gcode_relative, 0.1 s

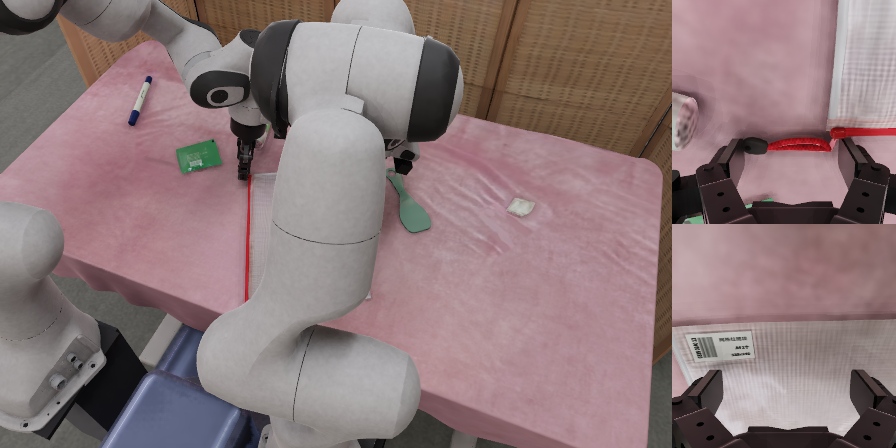R 518 -95 28, -18 38 -91, -91 -42 0, 85. L 514 144 18, -10 18 -98, -90 -43 1, 63. Camera -217 -372 943, 56 22 -80, 37 -93 0

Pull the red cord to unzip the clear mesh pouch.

T1 G91 G1 X0.5 Y0.2 Z-2.2
T2 G91 G1 X0.0 Y0.0 Z0.0 A0.0 B0.0 C0.0 S50.8
